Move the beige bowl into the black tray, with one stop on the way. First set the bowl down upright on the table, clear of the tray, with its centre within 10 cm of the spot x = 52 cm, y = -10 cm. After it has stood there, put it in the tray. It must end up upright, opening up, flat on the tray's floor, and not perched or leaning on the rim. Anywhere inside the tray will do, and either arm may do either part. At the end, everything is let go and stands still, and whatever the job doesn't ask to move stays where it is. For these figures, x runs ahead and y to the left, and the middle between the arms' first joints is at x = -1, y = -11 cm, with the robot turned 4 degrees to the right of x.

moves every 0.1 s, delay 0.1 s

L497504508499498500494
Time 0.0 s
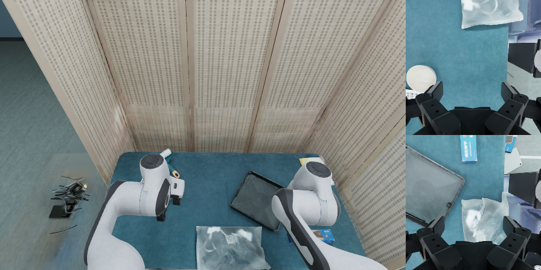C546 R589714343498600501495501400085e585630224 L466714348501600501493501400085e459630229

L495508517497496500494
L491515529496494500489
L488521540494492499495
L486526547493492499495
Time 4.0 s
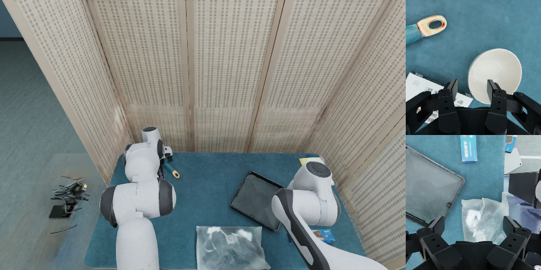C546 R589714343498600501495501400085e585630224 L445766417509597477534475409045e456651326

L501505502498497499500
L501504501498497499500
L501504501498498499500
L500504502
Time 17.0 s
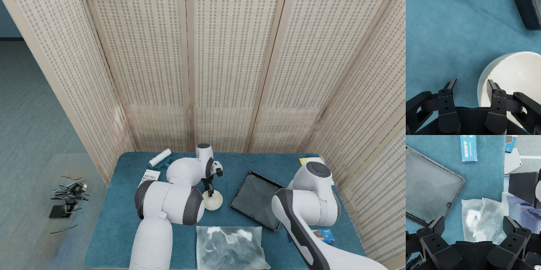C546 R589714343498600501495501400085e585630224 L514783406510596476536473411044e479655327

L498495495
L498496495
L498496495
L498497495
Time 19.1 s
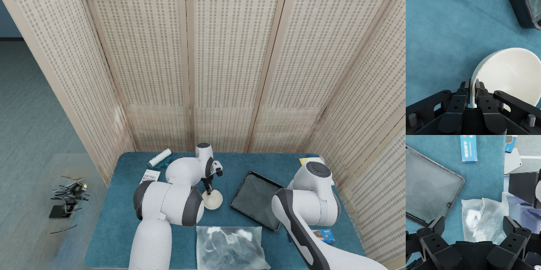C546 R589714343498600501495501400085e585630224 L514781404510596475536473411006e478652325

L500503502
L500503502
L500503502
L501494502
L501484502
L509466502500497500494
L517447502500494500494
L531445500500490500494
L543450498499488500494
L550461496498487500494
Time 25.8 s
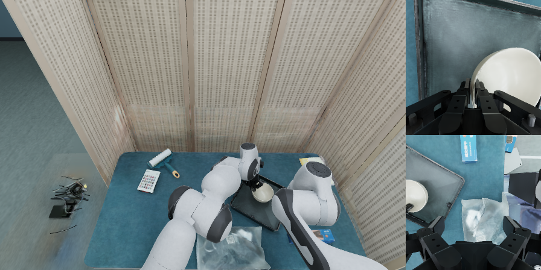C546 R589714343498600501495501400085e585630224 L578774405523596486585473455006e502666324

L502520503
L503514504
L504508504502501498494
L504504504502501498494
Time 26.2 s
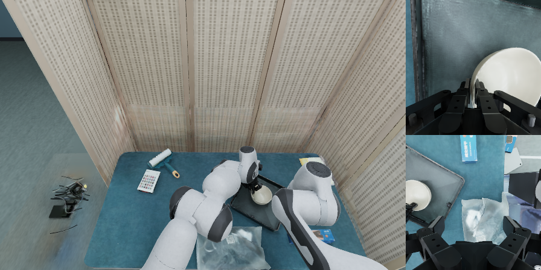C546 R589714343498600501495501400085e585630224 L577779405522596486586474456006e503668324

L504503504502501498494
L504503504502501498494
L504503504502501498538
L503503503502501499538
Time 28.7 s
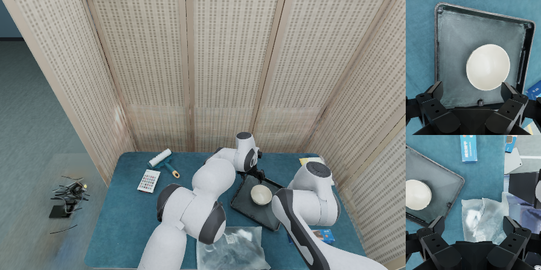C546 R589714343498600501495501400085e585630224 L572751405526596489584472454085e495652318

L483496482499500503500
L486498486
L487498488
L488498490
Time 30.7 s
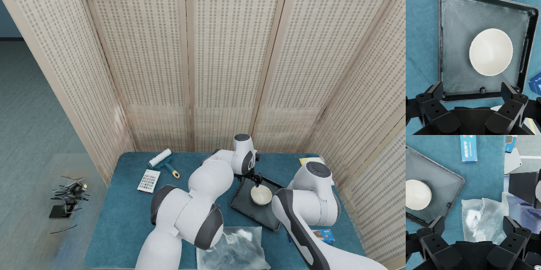C546 R589714343498600501495501400085e585630224 L567750400523596488585474454085e493647313

L502500502
L502499502
L502499502
L502499502
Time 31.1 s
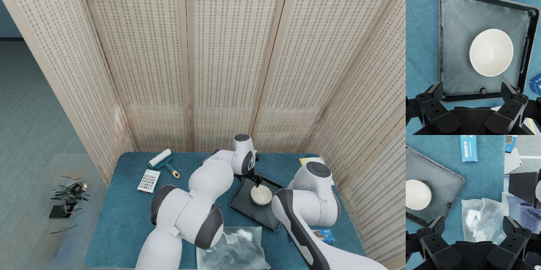C546 R589714343498600501495501400085e585630224 L567750400523596488585474454085e493647313

hold
hold
hold
hold
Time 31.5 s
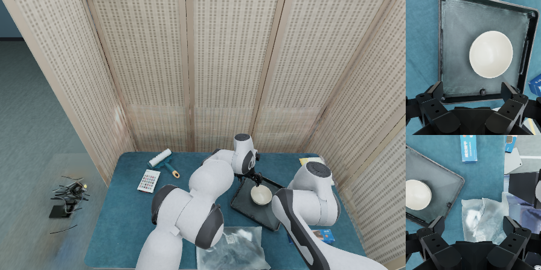C546 R589714343498600501495501400085e585630224 L568750401524596488585474454085e493648314

L499499498
L499499498
L499499498
L499499498
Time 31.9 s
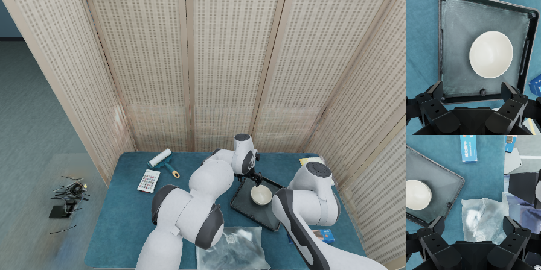C546 R589714343498600501495501400085e585630224 L568751401524596488585474455085e493648314

hold
hold
hold
hold
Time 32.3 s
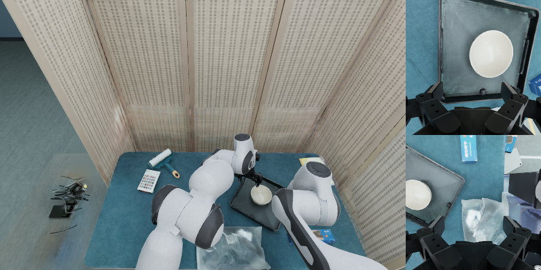C546 R589714343498600501495501400085e585630224 L568751401523596488585474455085e493648314

hold
hold
hold
hold
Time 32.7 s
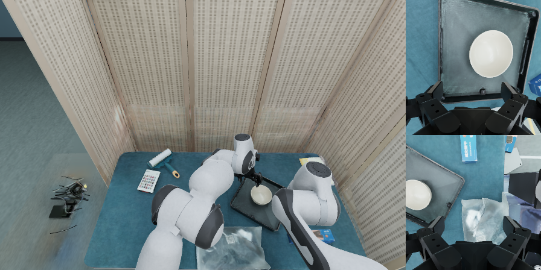C546 R589714343498600501495501400085e585630224 L568751401523596488585474455085e493648314

done
